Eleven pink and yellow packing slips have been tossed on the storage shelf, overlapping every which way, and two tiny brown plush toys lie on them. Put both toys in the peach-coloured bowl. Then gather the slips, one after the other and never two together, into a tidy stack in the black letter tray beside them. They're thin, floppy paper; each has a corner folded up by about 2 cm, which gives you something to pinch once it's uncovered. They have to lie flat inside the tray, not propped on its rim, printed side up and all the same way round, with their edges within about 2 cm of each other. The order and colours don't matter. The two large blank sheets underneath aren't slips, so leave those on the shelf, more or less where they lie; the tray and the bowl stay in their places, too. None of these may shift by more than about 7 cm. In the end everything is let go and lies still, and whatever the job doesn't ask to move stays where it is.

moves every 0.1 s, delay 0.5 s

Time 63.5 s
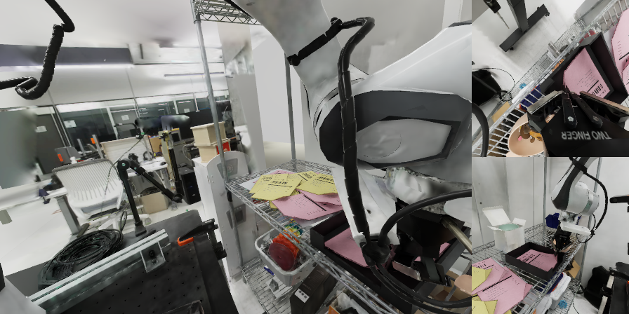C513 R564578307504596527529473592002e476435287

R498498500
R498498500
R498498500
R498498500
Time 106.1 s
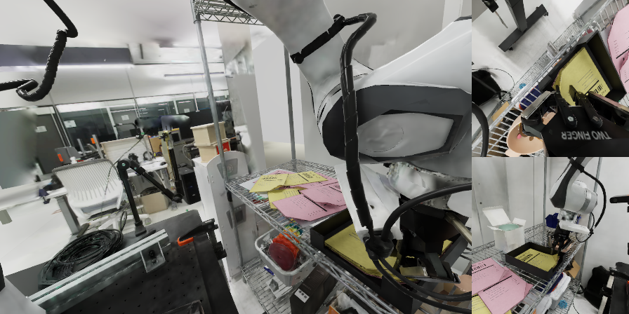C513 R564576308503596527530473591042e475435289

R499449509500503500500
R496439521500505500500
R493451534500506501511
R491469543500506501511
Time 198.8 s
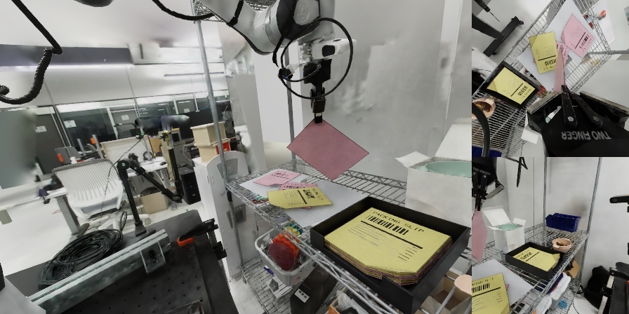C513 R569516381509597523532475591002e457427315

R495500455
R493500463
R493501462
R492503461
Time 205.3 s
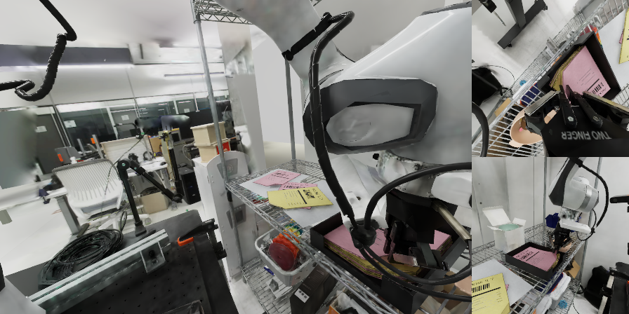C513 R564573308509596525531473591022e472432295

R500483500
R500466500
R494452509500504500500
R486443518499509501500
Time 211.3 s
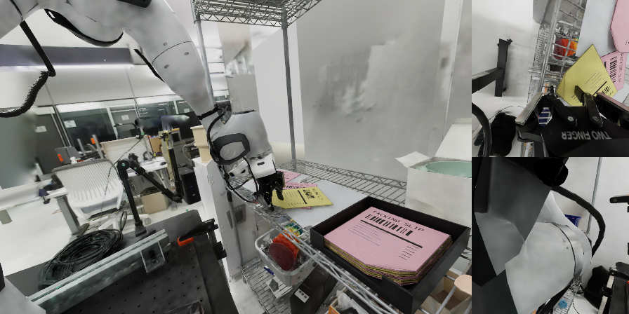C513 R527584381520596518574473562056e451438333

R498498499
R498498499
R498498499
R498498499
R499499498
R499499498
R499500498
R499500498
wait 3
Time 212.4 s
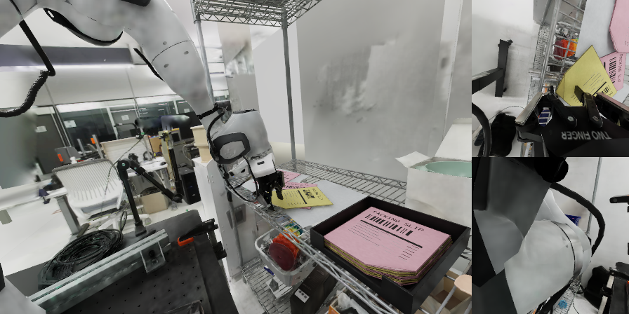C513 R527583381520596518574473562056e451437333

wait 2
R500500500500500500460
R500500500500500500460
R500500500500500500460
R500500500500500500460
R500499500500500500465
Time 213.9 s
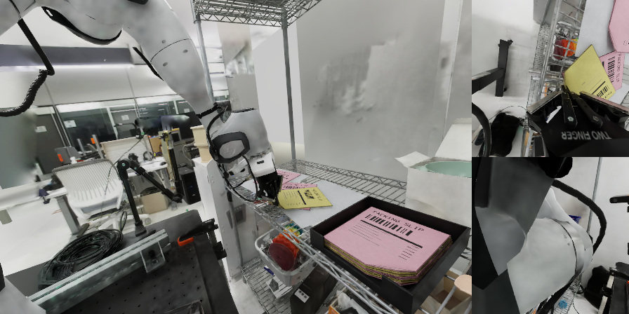C513 R527583381520596518574473562002e451437333

R508459505500496500497
R511443507501494500497
R515431508501493500497
R517425507500492500497
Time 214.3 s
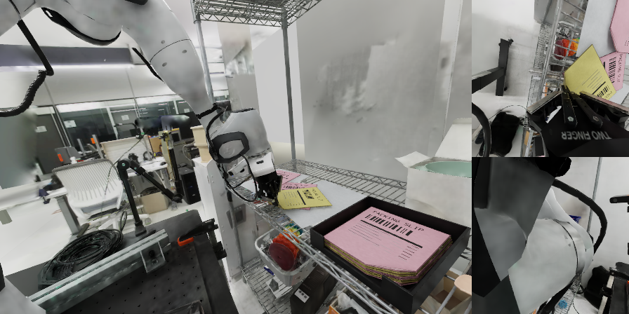C513 R527583381520596517573474563002e450436333

R520425505500490500497
R522427506500489500497
R526430508500486500497
R531432508499482500497
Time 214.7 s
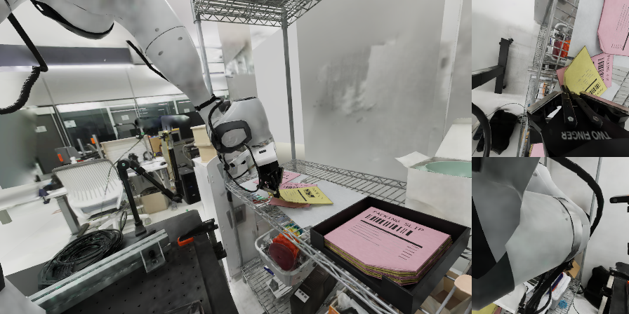C513 R531568383519596519570473567002e446429330

R536434509499479499497
R540435508499477499497
R542440507499478498497
R541445508499479498497
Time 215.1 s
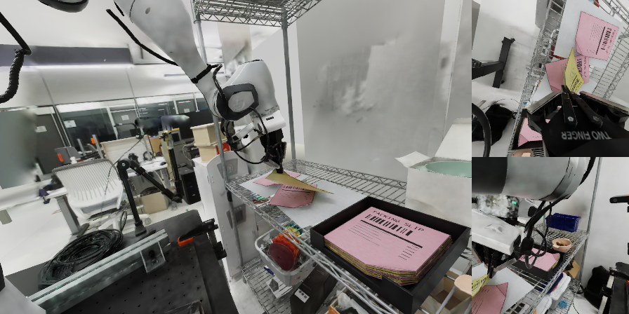C513 R536549384517596521564473572002e443422323

R538454509499482498497
R534462510499484498497
R527478508499489498497
R521492507499493498498
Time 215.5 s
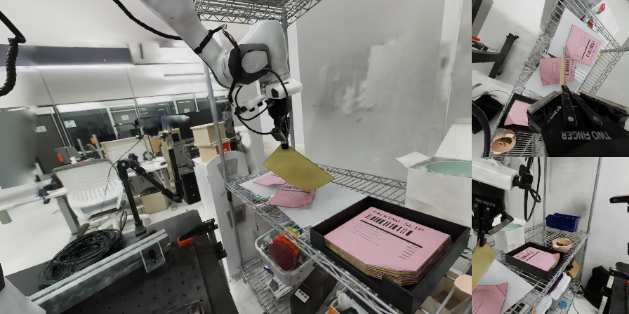C513 R544529386511596524548474583002e443418318

R516503506498496498497
R514507505498497498497
R513507505498497498497
R513505504498498498497
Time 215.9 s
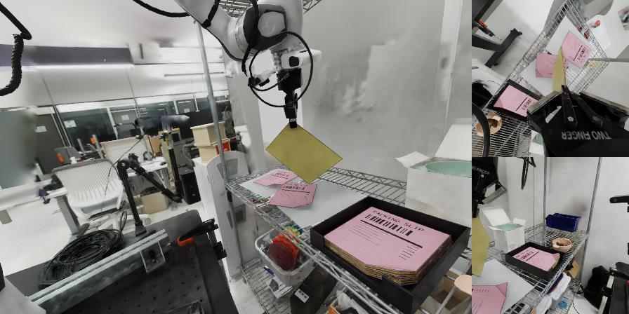C513 R551514387507596526535473590002e446418315

R512503503
R508502502
R504500501
hold
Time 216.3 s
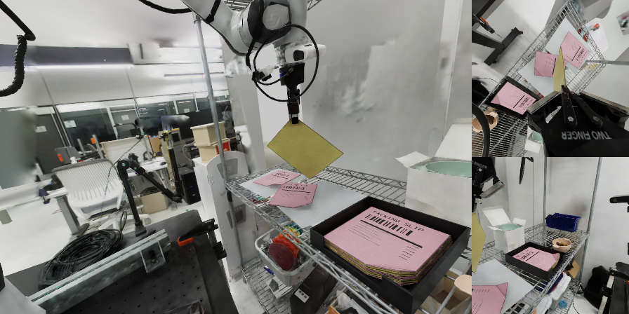C513 R552514388507596526533473591002e447419315

R499498500
R498499500
R498499499
R498500499
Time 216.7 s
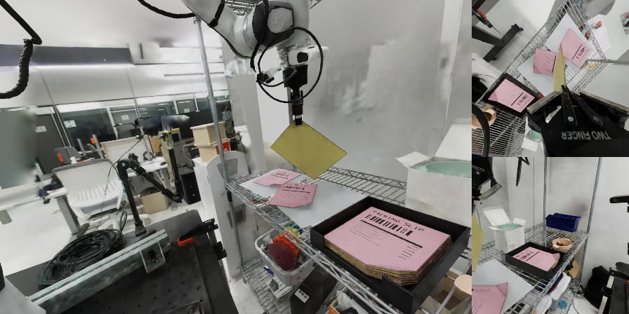C513 R556515389508597525531474591002e449421316

R498500499
R498500499
R498500499
R498500499
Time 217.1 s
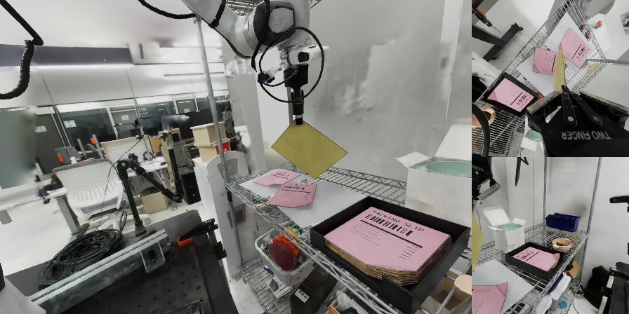C513 R555515389508597525532474591002e449421317

R498500499
R498500499
R498500499
R498500499
R498500499
R498499499
R498499499
R499498500
R499498500
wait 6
R507500487
R514500473500499500498
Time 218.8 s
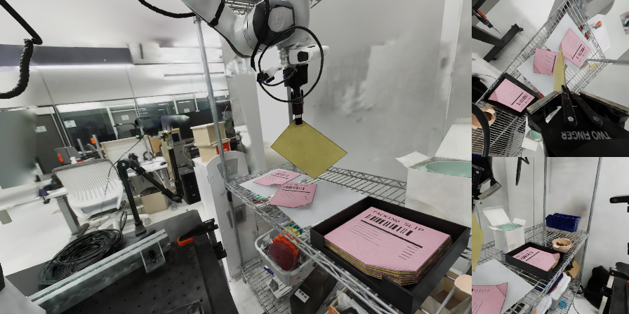C513 R555515389508597525532474591002e449420316

R515500471
R519500463
R519499460501497500498
R520499457501496500498
R515499465501496501497
R514500465502497501498
R514501465502497501497
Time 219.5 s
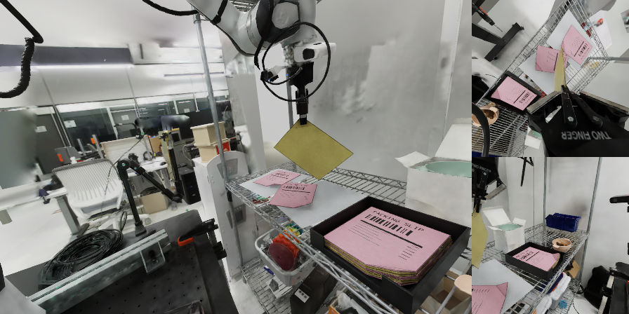C513 R559515382509597524533474591002e450420314

R516502461502496501497
R514502468502497501498
R514503467503497501498
R513505466503497501498
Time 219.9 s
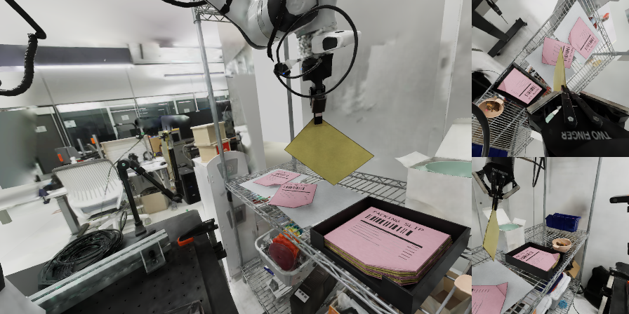C513 R565515370509597523531475592002e452420311

R514507462503497501497
R512507469503498501497
R509512468503498500498
R506517468503498500498
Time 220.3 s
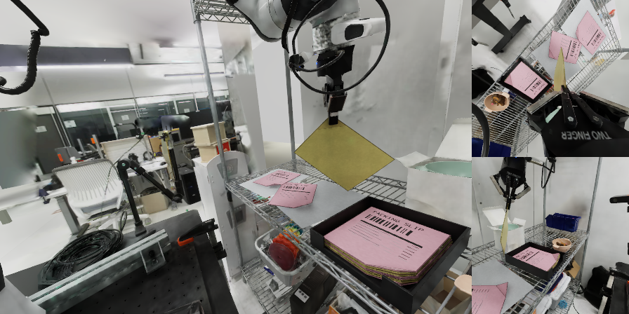C513 R569516358508597523531476592002e454420307

R504523464503498500498
R505519471503498499498
R504522471503499498498
R503525472503499498497
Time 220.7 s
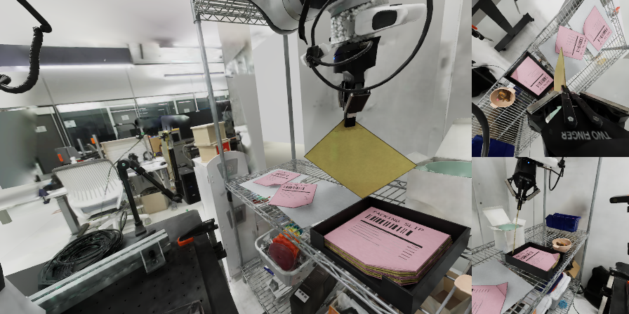C513 R572518347507597523530476592002e456420304

R500529469503499498497
R501525474502499498498
R500528473502499498498
R499530474502499497498
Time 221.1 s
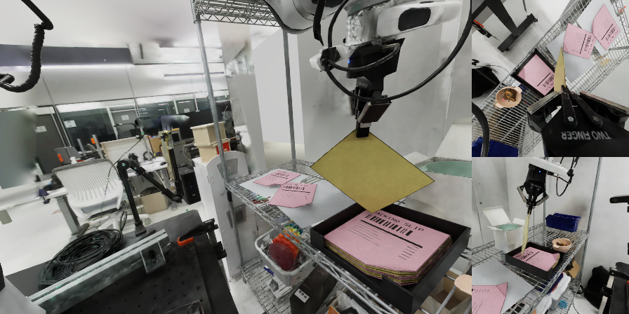C513 R572525336505597523530476592002e457419302

R498535473503499497498
R500530478502499497498
R501533478502499497498
R502536479502499497497
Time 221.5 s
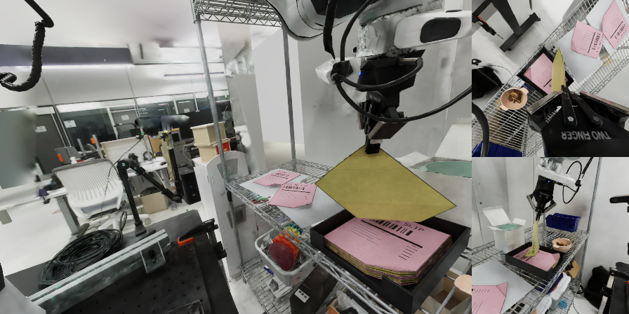C513 R570531328505597523530476592002e458420300

R501541478502499497498
R503535482502500498498
R504538482502500498498
R505540484502500497498
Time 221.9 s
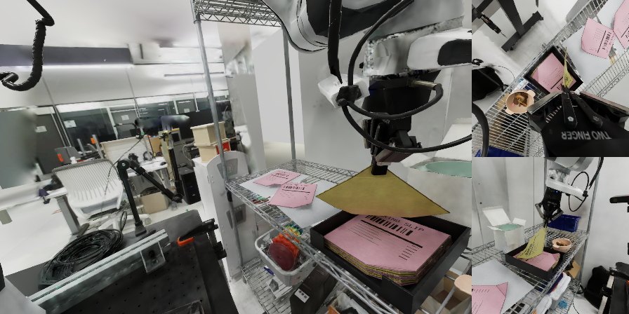C513 R567541320505597524530476592002e460420299

R506541484502499497498
R506542485502499497498
R507539488502499497498
R508534490502500497498
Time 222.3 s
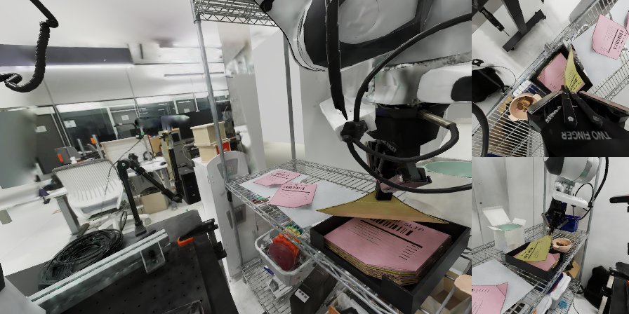C513 R564551315505597524530476592002e463423298

R509527493501500497498
R510522494501500497498
R511519495501500497498
R512517496502500497498
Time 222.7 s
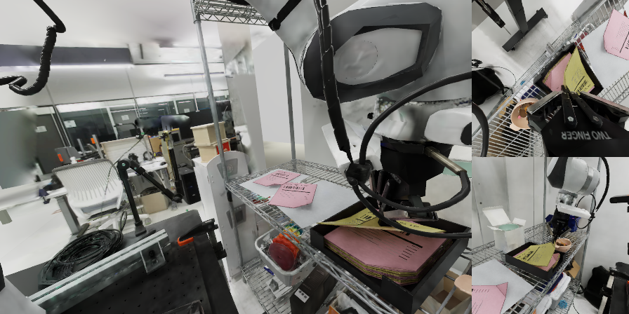C513 R563562311504597525529475592002e466426297

R512516496502500497498
R513516495502500497498
R514513496501500497497
R514513496501500497498
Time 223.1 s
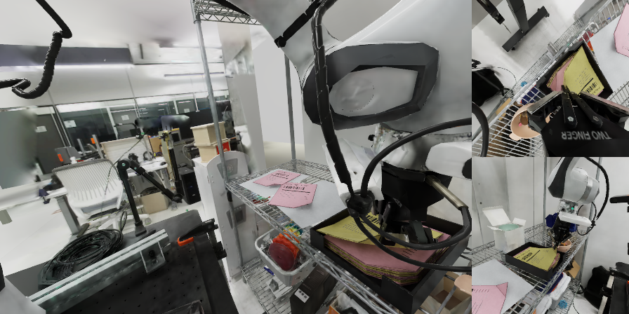C513 R562567310504597524529476592002e469429297

R515513497501500497497
R515512497502500497498
R515510497502500497498
R515509497502500496498
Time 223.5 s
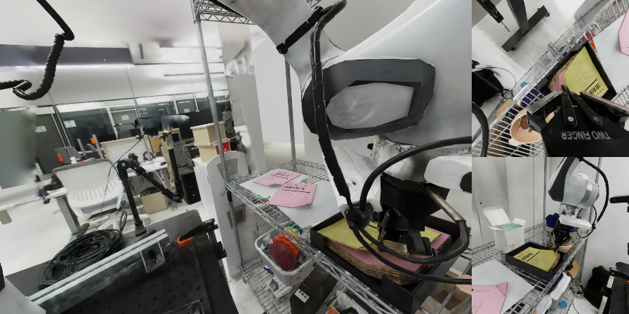C513 R561570309504597524530476592002e470430297

R515507497502500496498
R515506497501500497497
R514506497501500497498
R512506497
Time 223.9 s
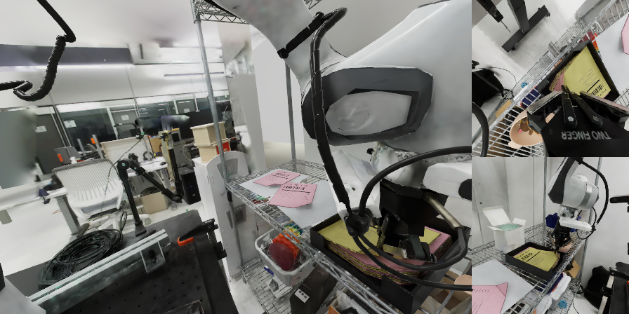C513 R561572309504597524529476592002e470431297

R509505498
R505504499
R502501500
hold
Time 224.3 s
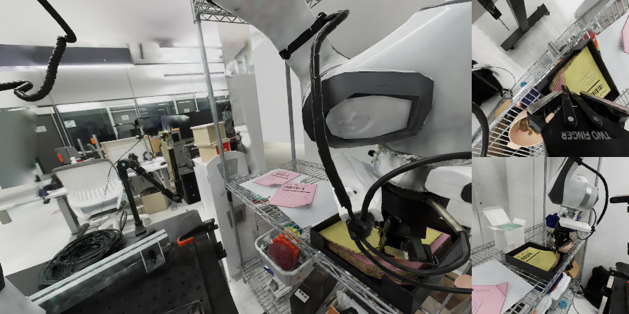C513 R563572309506597525529475592002e471432297

R499498501
R499498501
R498498500
R498498500
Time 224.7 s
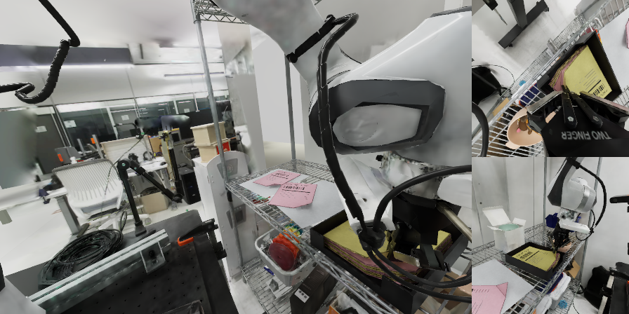C513 R565574308507596525529474592002e473434297

R498498500
R498498500
R498498500
R498498500
R498498500
R498498500
R498498500
R498499500
R498499500
R497500500
R497500500
R498500500500500501540
R498500500500500500540
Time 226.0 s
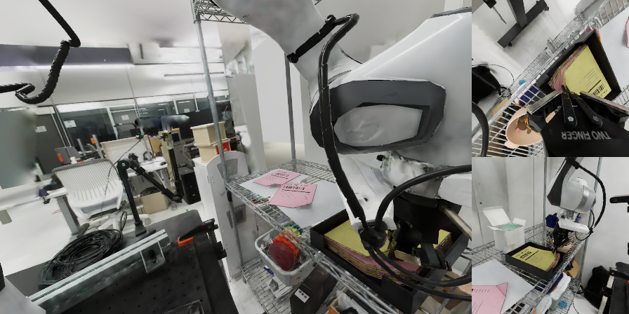C513 R566574309507596526528473592002e473434297

R499499500500500500540
R499499500500500500532
R500499500500500500523
R500500500500500500514
R500500500500500500505
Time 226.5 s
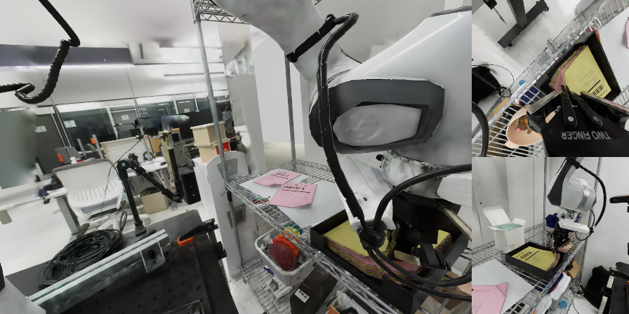C513 R565574308507596526529473592013e473434297

hold
R500484500
R500468500
R497453510500499500500
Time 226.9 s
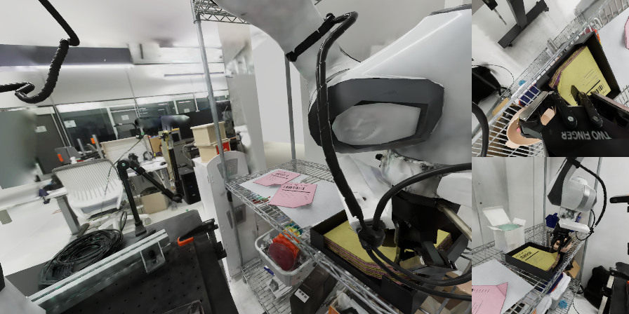C513 R565573308507596526529473592045e472433297

R492444519500498501500
R486456531499497502511
R482472538499497502511
R480487541498498502510
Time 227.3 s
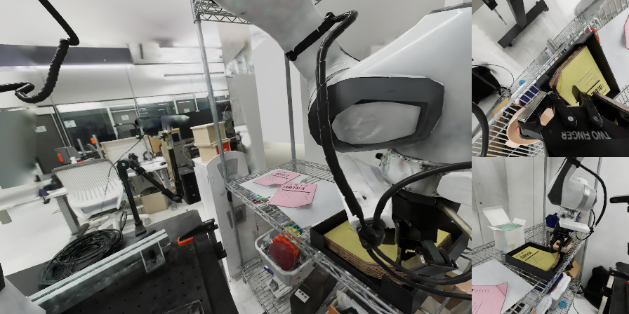C513 R566571309508596526528473592045e471431297

R484498529498498502500
R487502529498499502500
R489502530498499501500
R490500535498499500500
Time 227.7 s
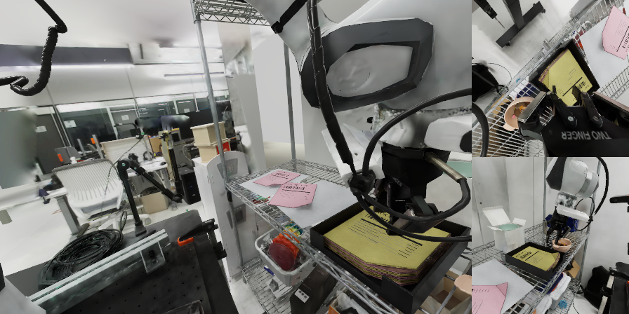C513 R564557317508596528526471592055e465425298

R493500529
R493500531498499499500
R492500533498498500500
R491500538
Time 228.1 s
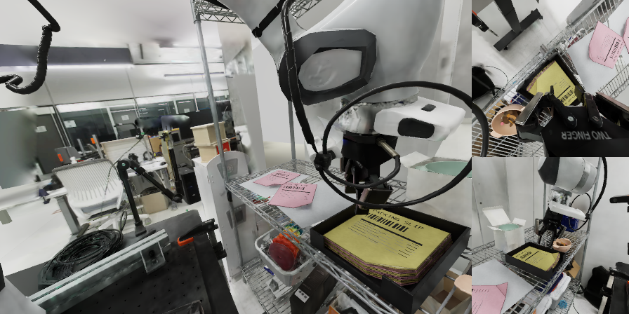C513 R559556330505596528524472593056e461423302

R494500530
R495500532498499499500
R496500534
R495501539498498499500
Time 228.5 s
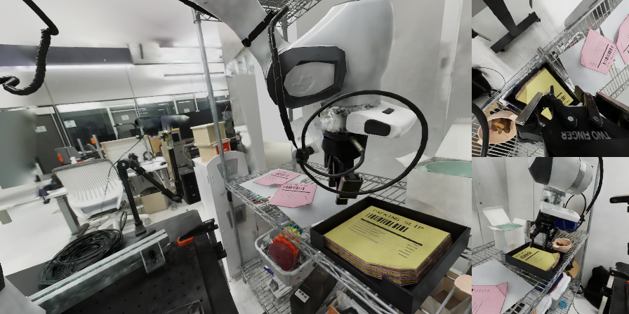C513 R556556340505596528522472593056e460423305

R498501532
R499502535
R500503537498499499500
R499504542498499499500
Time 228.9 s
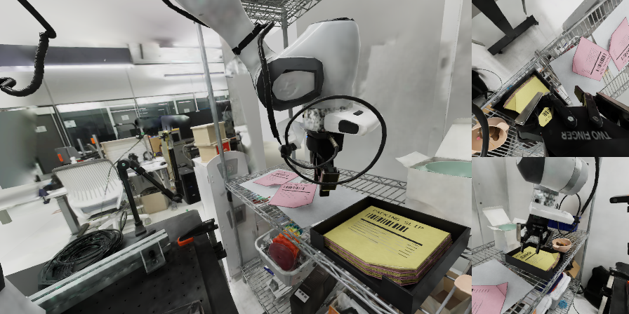C513 R551556351504596527521472594056e458423308

R502506534
R502508537499499499500
R503510538499498499500
R502510543
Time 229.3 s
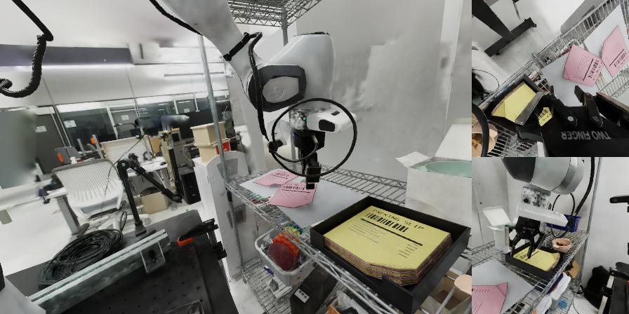C513 R547555363503596527519472594056e456423312

R505510535
R504511538498499498500
R503511540498499498500
R502511545498498498500
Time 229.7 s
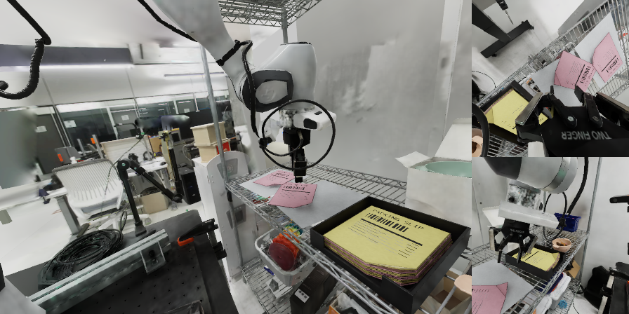C513 R543555374502596528517472595056e455424316

R504511537
R503512539
R503513541498499499500
R502514546
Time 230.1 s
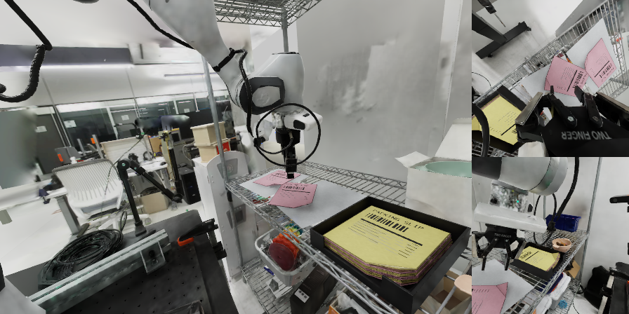C513 R540555383502596528515472595056e454426319

R503513538
R502516539
R502518540
R501519545
